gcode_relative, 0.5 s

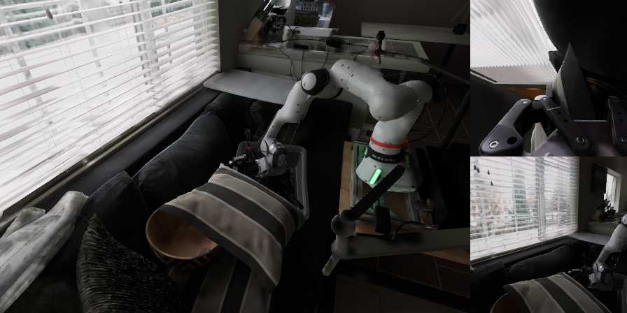R 629 105 249, 68 69 26, 10 26 -96, 54. Camera 219 1042 1080, 29 -75 -59, -93 -36 0

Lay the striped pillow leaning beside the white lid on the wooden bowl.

G91 G1 X3.9 Y-1.1 Z26.2 A2.9 B7.7 C1.7 S15.4
